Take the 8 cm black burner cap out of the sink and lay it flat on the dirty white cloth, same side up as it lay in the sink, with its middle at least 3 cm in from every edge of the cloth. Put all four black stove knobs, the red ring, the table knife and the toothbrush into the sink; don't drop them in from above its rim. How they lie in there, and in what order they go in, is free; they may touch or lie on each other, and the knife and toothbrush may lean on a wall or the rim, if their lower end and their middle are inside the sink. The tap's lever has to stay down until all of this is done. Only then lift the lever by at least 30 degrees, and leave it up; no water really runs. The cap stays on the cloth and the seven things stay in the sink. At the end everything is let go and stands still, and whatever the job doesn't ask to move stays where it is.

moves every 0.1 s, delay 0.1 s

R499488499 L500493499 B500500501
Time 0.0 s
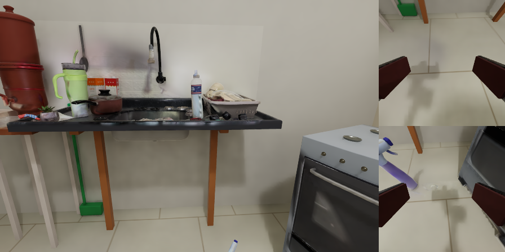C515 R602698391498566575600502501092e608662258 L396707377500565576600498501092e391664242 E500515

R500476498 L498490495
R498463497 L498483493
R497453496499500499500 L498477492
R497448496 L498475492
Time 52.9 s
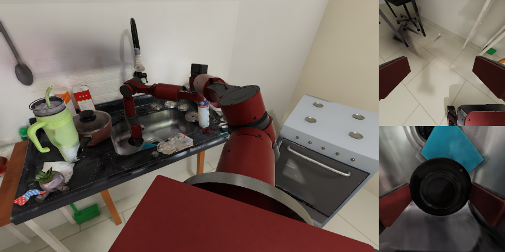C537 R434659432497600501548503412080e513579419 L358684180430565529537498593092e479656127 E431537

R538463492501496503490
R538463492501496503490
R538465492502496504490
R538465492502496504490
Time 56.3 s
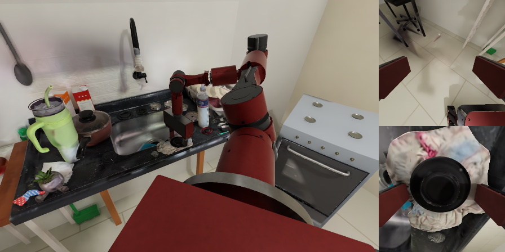C537 R490647416500600500566500425093e565554419 L358684180430565529537498593092e479656127 E431537

R500490500
R500481500
R498477501502499498488
R497475501504498495488
R495481501506497492500
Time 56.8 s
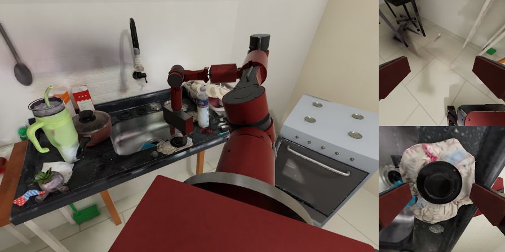C537 R490640416503600502567499425083e564554419 L358684179430565529537498593092e479656127 E431537

R494489502508496490500
R495494502507497492500
R497497501505498494500
R499499500503498497500
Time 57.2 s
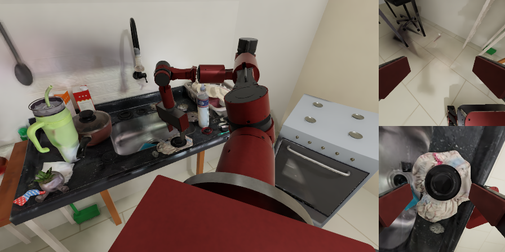C537 R488636417516598512570498428082e554558422 L358684179430565529536498593092e480656127 E431537

hold
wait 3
Re499500500
R501500501501499499500e500499500
R503501501502497499500e500497500
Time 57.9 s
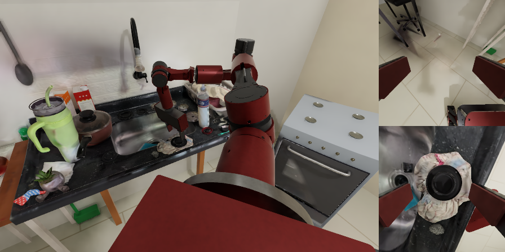C537 R489636417517597515571498429082e552558423 L358684180430565529537498593092e479656127 E431537

R504501501503496499500e502495499
R506501502504495499500e502494499
R506501503505493499500e503493499
R508502504506493498500e503492499
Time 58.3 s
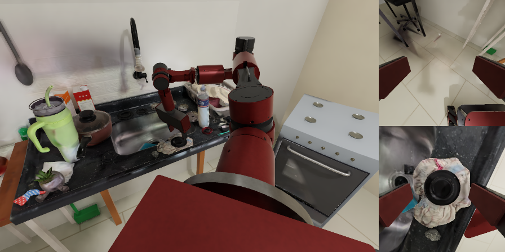C537 R491636417518596521576501435082e553556422 L358684180430565529537498593092e479656127 E431537

R510502504506492498500e504490499
R511501505507491498500e506489498
R513501506508490498500e507489498
R513500507508489498500e508488498
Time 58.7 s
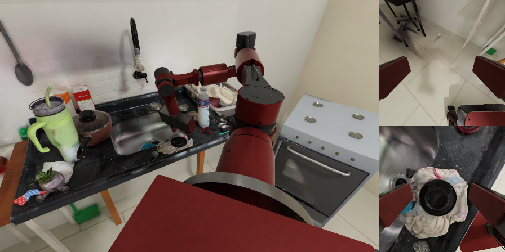C537 R495638419517593532583504444082e555552422 L358684179430565529537498593092e479656127 E431537

R516500508508490497500e509487497
R515498509508490498500e509487497
R516498510508489498500e511487496
R518498510509489497500e511487496
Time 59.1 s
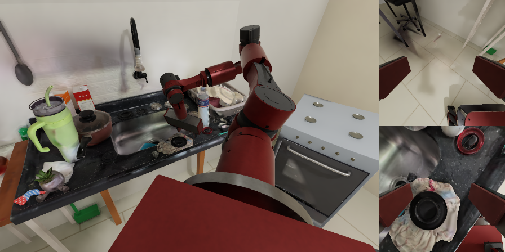C537 R502638422514588545591506458082e559547420 L358684179430565529537498593092e479656127 E431537

R518498510508490497500e511488496
R519498510507491497500e513488495
R519497510508491497500e513489495
R519497510507491497500e514490495
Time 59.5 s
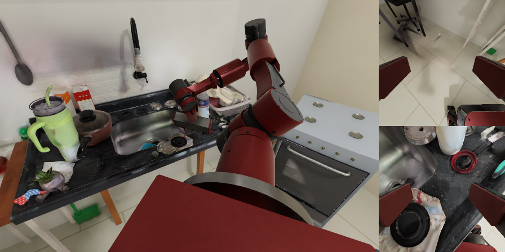C537 R511638426511582556596506473082e564542419 L358684180430565529537498593092e479656127 E431537

R519498509506492497500e515490494
R518499508506493497500e513492495
R517499506505494497500e513493495
R516499505504495498500e513493494
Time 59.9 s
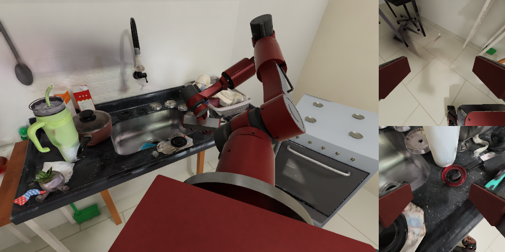C537 R520638429507576565599502486082e570539416 L358684179430565529537498593092e479656127 E431537

R515499505503495498500e513494494
R512499504503496498500e511495495
R509499503503497499500e507497497
R508500502e506497497
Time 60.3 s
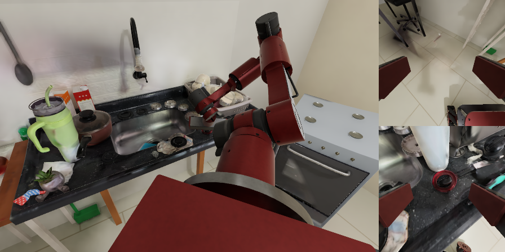C537 R525638430505573568600500492082e574537415 L358684180430565529537498593092e479656127 E431537

R504499502e504498498
R501499502e502499499
hold
hold
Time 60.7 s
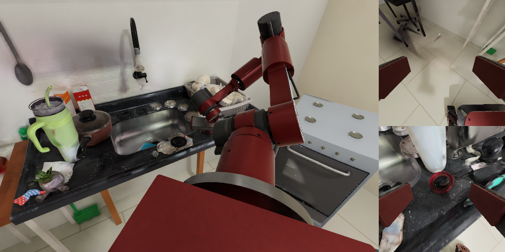C537 R526638431505573569600500493082e575537414 L358684180430565529537498593092e479656127 E431537

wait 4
R501503504
R501505507
R501506508500499499500
R501506509
R501506509
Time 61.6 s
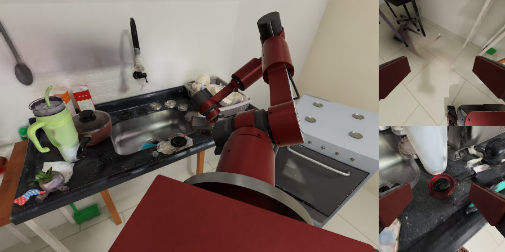C537 R526639434504572569600500494082e576537414 L358684180430565529537498593092e479656127 E431537

R501506508
R500508508
R500509508
R501509508
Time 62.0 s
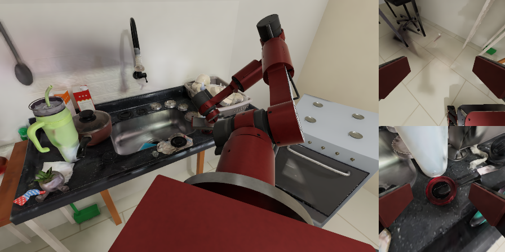C537 R527643438505572569600500494081e577538414 L358684179430565529537498593092e479656127 E431537

R501508508
R501506505
R500504503
R500503503
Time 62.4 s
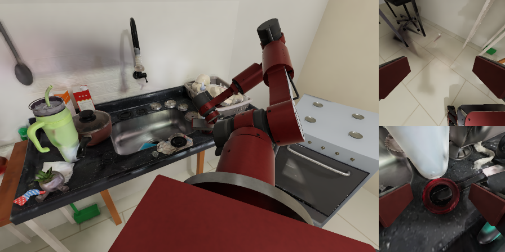C537 R527646440505572569600500494081e578541414 L358684179430565529537498593092e479656127 E431537

R500502502
R501502502
R500502503
R500501502500500500460
